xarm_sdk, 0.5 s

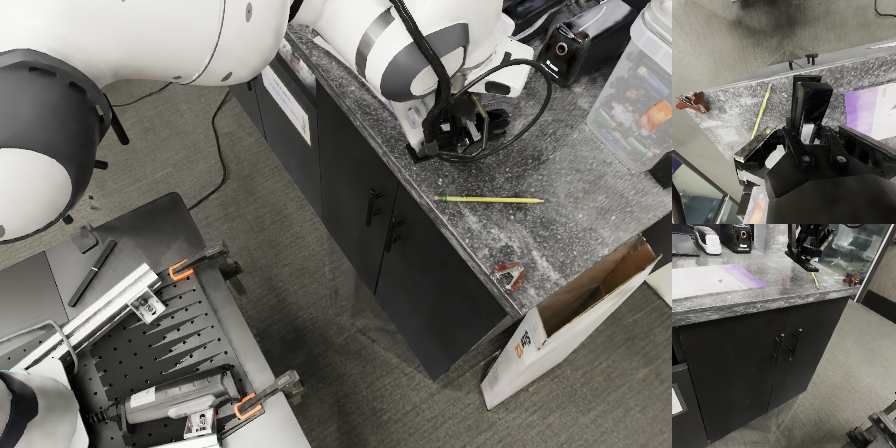R 767 58 78, 20 -3 -98, 14 99 0, 37. Camera 367 -263 706, 22 39 -89, 87 -49 0
arm.set_servo_cartesian([767.4, 57.9, 78.3, -179.8, 11.8, 171.7])
arm.set_gripper_position(375)

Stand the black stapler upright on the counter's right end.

arm.set_servo_cartesian([774.4, 34.2, 78.0, -179.9, 11.8, 171.6])
arm.set_gripper_position(0)
